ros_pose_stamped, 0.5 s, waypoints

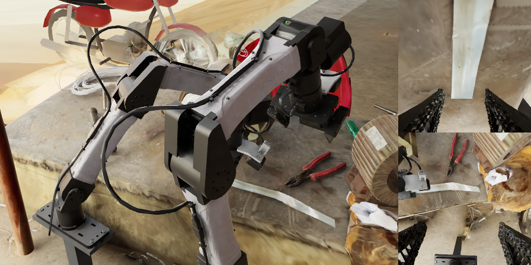R 274 -249 301, 45 2 -89, 1 -100 -2, 94. L 363 -15 39, 0 4 -100, -98 -21 -1, 53. Camera -459 -501 757, 69 49 -53, 58 -82 0
right_pose: {position: {x: 0.2742, y: -0.2491, z: 0.3010}, orientation: {x: -0.972, y: 0.000, z: -0.233, w: 0.011}}
right_gripper: {position: 0.0939}
left_pose: {position: {x: 0.3625, y: -0.0151, z: 0.0393}, orientation: {x: -0.779, y: 0.627, z: 0.014, w: 0.014}}
left_gripper: {position: 0.0532}

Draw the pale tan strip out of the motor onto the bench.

right_pose: {position: {x: 0.2742, y: -0.2491, z: 0.3011}, orientation: {x: -0.972, y: 0.000, z: -0.233, w: 0.011}}
left_pose: {position: {x: 0.3292, y: 0.0160, z: 0.0787}, orientation: {x: -0.916, y: 0.376, z: -0.048, w: 0.135}}
left_gripper: {position: 0.0487}
